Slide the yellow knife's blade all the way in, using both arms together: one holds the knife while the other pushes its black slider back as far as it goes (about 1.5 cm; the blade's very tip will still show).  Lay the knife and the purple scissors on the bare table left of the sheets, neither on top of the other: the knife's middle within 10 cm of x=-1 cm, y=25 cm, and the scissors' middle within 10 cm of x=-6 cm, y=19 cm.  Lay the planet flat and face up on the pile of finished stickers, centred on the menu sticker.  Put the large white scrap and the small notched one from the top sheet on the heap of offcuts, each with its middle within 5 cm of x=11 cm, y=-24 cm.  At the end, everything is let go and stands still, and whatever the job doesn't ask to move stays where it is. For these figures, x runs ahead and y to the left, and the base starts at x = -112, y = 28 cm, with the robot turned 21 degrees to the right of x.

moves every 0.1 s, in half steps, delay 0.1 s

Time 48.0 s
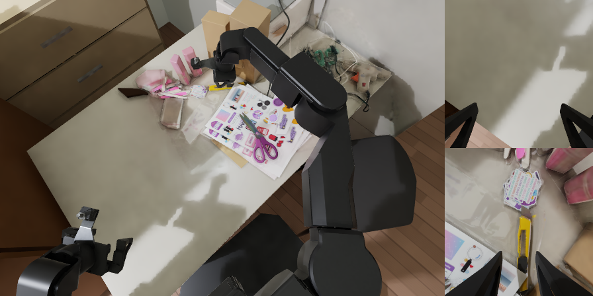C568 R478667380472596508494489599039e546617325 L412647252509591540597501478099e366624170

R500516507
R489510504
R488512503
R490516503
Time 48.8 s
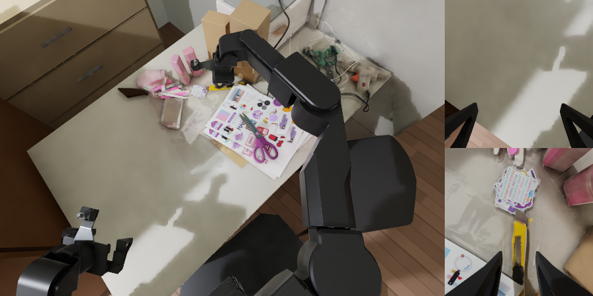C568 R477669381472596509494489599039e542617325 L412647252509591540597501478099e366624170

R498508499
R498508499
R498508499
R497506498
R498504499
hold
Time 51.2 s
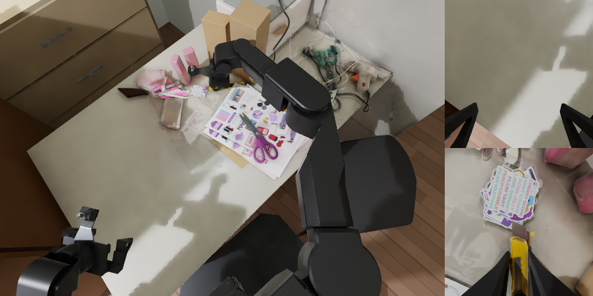C568 R474678383474596511499489599021e538620325 L412647252509591540597501478099e366624170

R500500500500500500494
R500500500500500500494
R500500500500500500494
R500500500500500500479
hold
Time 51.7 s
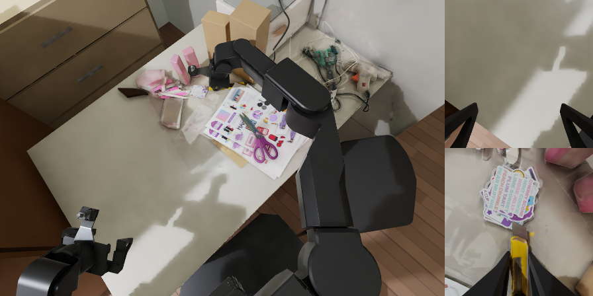C568 R474678383474596511499489599021e538620325 L412647252509591540597501478099e366624170

R499490502499500504490
R496480505500500507490
R494474508503500512490
R490468510505498516490
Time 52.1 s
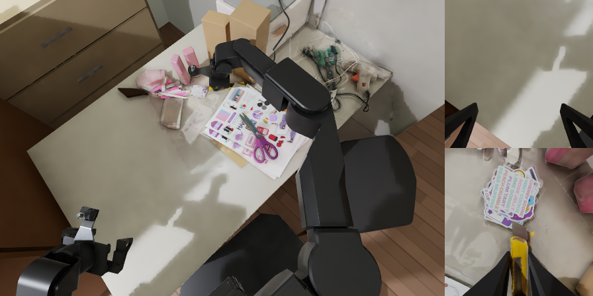C568 R473677383471595511499489599021e538620325 L412647252509591540597501478099e366624170

R485468506509490514490
R478468503512486514490
R471468498513482510490
R463468492514478508490
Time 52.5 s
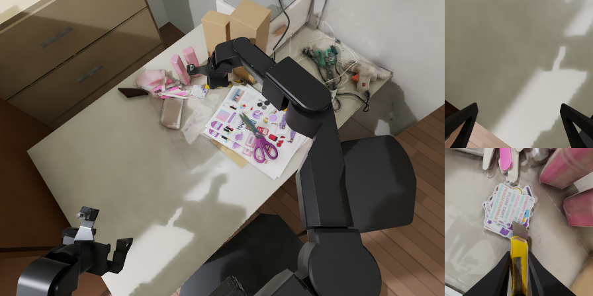C568 R470676383465593514491482598021e538619325 L412647252509591540597501478099e366624170

R464458485512476504490
R463448472508474499490
R470438467507474498490
R479438464506474495490
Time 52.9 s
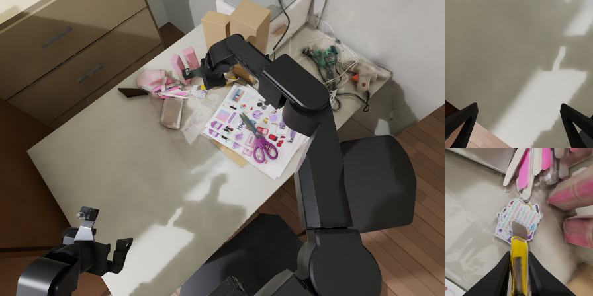C568 R465670379464592512474477594021e536616325 L412647252509591540597501478099e366624170

R489456479504486498490
R490476490503494502490
R494490495
R496490495
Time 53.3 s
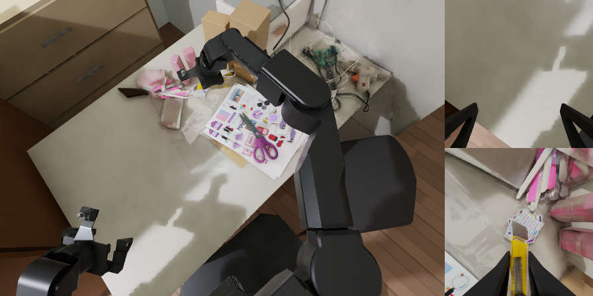C568 R464666377465593512468476592021e536613324 L412647252509591540597501478099e366624170

R497490498
R497490498
R500490500
R500490500
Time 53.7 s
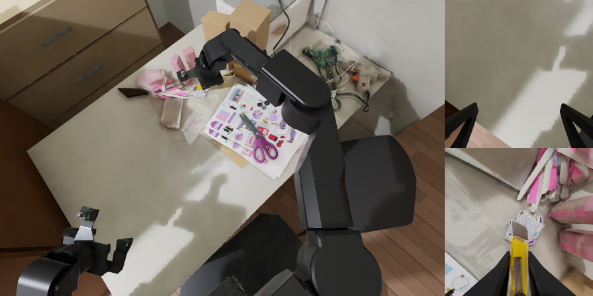C568 R464666376464593512468476592021e536613324 L412647252509591540597501478099e366624170

R500490500
R500494500
hold
hold
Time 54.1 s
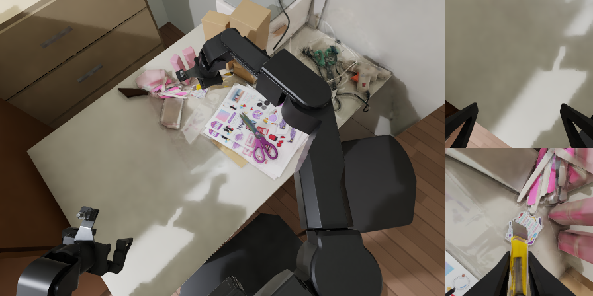C568 R464665376464593512467476591021e536613324 L412647252509591540597501478099e366624170

hold
R488496473498494499490
R474496445500490497490
R468494430500484497490
R484500452498488499490
R487502460500490497490
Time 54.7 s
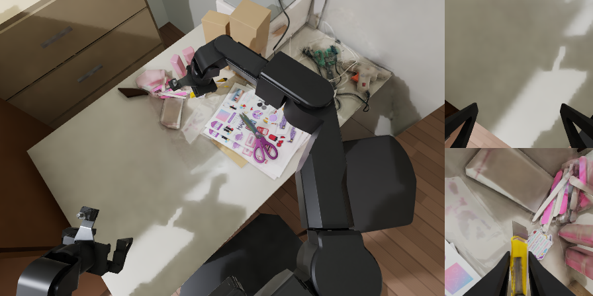C568 R457663365464593508460476588021e537612324 L412647252509591540597501478099e366624170

R484500448498490496490
R475498433498486496490
R484500455500488497490
R484504455500488497490
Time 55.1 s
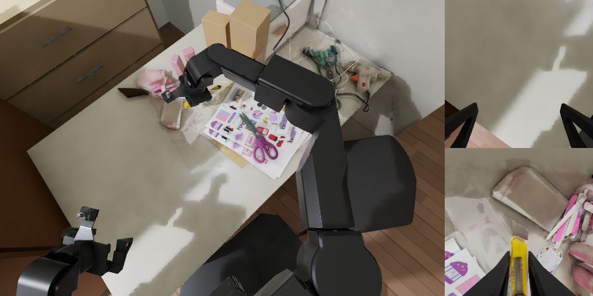C568 R454662355465594505453478585021e537612324 L412647252509591540597501478099e366624170

R477506445498488496490
R469506429498484496490
R478504453500488497490e490512503
R473506447498486499490e485514503
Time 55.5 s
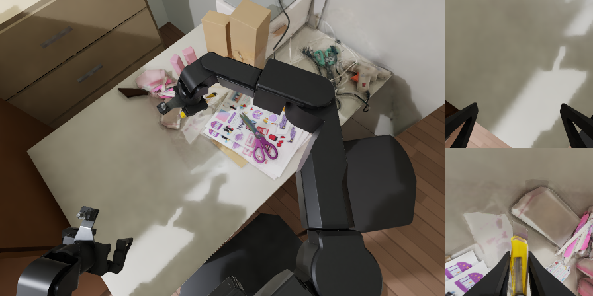C568 R451663346468595503447479582021e537612324 L412647252509591540597501478099e366624170

R466508436494484501490
R464518422495478496490
R471516445498486496490
R476518446498488496490
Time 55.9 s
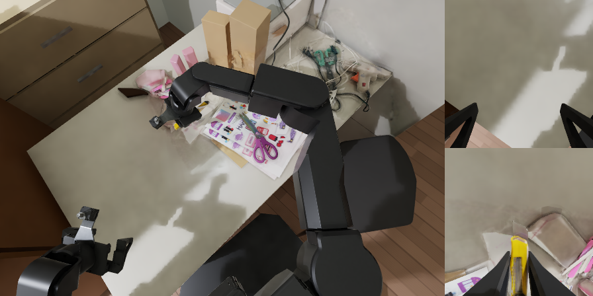C568 R445663336467594498439480577021e533612324 L412647252509591540597501478099e366624170

R473520439495484496490
R465524423494478495490
R474520445496486495490
R479520449498488496490
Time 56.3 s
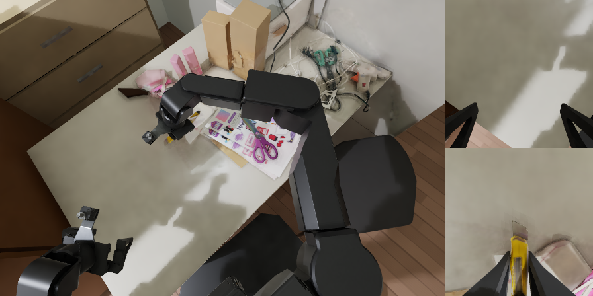C568 R439664325469595494431482571021e528613324 L412647252509591540597501478099e366624170

R476522442498486496490
R468526423496480495490
R478524443496484495490
R480522447496486495490
